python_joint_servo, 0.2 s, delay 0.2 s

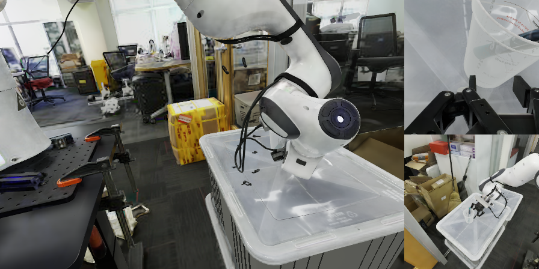R joints -16 76 3 -69 66 127 25, 711 -12 25, 27 72 -64, 96 -14 25, 51. Camera 328 -520 386, 19 89 -42, 96 -25 -9
arm.servo_j([-0.277, 1.335, 0.054, -1.211, 1.150, 2.225, 0.440])
arm.gripper.move(0.051)

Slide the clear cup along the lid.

arm.servo_j([-0.192, 1.233, 0.117, -1.396, 1.226, 2.385, 0.379])
arm.gripper.move(0.050)
